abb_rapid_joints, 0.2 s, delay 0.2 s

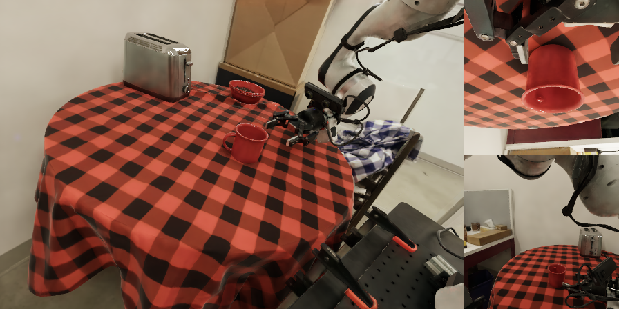R joints -23 54 -15 -98 65 81 19, 505 -92 69, 8 96 -25, -100 7 -3, 88. Camera 168 407 345, 59 -60 -54, -59 -77 22
MoveAbsJ [-22.7,53.6,-15.3,-97.9,64.5,81.1,18.6], vmax, fine, tool0;
g_MoveTo 87.8;

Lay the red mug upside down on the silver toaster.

MoveAbsJ [-23.0,54.2,-14.8,-98.0,66.2,80.8,20.4], vmax, fine, tool0;
